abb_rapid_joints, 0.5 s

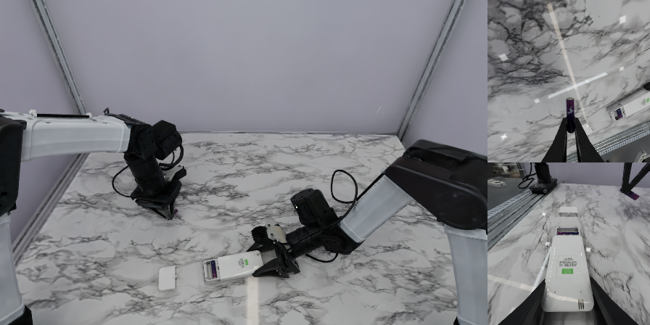R joints 44 119 45 31 -49 -36, 207 -27 12, -18 87 -46, 98 20 0, 54. L joints -30 110 80 -57 10 -14, 301 186 70, -3 -18 -98, -29 -94 18, 9. Camera -166 2 638, 76 0 -65, 1 -100 1
T_ROB_R: MoveAbsJ [44.0,119.5,45.0,30.5,-49.4,-35.8], vmax, fine, tool0;
T_ROB_R: g_MoveTo 54.5;
T_ROB_L: MoveAbsJ [-30.0,110.0,80.2,-57.0,10.3,-13.8], vmax, fine, tool0;
T_ROB_L: g_MoveTo 9.2;

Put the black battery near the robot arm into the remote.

T_ROB_R: MoveAbsJ [44.1,117.8,45.1,29.1,-48.5,-35.7], vmax, fine, tool0;
T_ROB_R: g_MoveTo 13.5;
T_ROB_L: MoveAbsJ [-42.1,111.2,83.0,-60.5,5.2,-38.3], vmax, fine, tool0;
T_ROB_L: g_MoveTo 2.7;
